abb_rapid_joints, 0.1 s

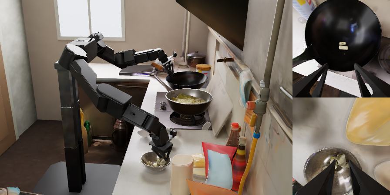R joints -61 45 72 -29 -45 60 33, 516 -470 47, 18 19 -97, 75 -66 1, 34. L joints 37 -53 -23 84 51 27 -74, 517 500 226, 51 18 -84, 32 -95 -1, 68. Camera 567 -1764 830, -10 93 -34, 99 11 0
T_ROB_R: MoveAbsJ [-60.7,45.0,72.1,-28.8,-44.6,59.6,32.8], vmax, fine, tool0;
T_ROB_R: g_MoveTo 33.9;
T_ROB_L: MoveAbsJ [36.7,-53.3,-23.1,84.2,50.7,26.6,-73.6], vmax, fine, tool0;
T_ROB_L: g_MoveTo 67.7;

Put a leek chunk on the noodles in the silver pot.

T_ROB_R: MoveAbsJ [-60.6,43.6,72.9,-26.3,-43.2,60.0,31.2], vmax, fine, tool0;
T_ROB_R: g_MoveTo 35.2;
T_ROB_L: g_MoveTo 69.0;
